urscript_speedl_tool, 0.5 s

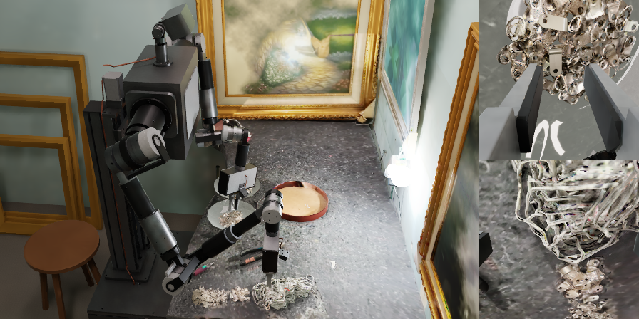R 94 1203 1141, -1 100 0, -10 0 -99, 82. L -23 1248 1506, -15 97 -19, -71 -24 -67, 23. Camera 1287, 0 56 83, 100 0 0

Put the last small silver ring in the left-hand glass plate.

speedl(in_tool([0.000, 0.000, 0.000, 0.00, 0.00, 0.00]), a=5) # right
rq_move(0) # right
speedl(in_tool([0.028, -0.024, -0.069, 0.00, 0.00, -0.01]), a=5) # left
rq_move(186) # left
